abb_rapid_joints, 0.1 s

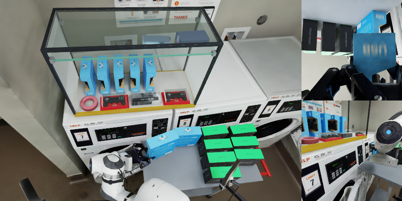R joints 70 -46 -42 -160 -84 74 129, 377 -103 -10, 30 -86 -42, 94 34 -2, 55. Camera 4 -12 1028, 58 -8 -81, -5 -100 7
MoveAbsJ [70.0,-46.2,-42.3,-159.6,-83.6,73.8,129.3], vmax, fine, tool0;
g_MoveTo 54.7;

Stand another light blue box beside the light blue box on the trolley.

MoveAbsJ [68.1,-45.6,-47.2,-159.6,-85.8,75.2,132.3], vmax, fine, tool0;
g_MoveTo 14.7;
